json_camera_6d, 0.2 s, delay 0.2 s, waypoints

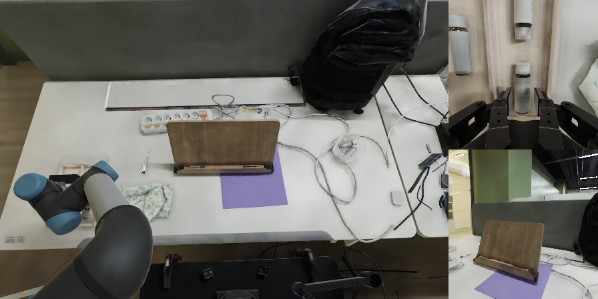R -536 219 969, 0 41 91, 100 -3 1, 30. Camera 1021, 0 -41 -91
{"arm": {"position": [-0.536, 0.219, 0.969], "rotation": [-0.033, -0.910, 0.414, 0.999, -0.030, 0.013], "gripper": 0.030}}

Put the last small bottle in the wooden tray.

{"arm": {"position": [-0.520, 0.166, 0.816], "rotation": [-0.036, -0.909, 0.414, 0.999, -0.032, 0.016], "gripper": 0.030}}
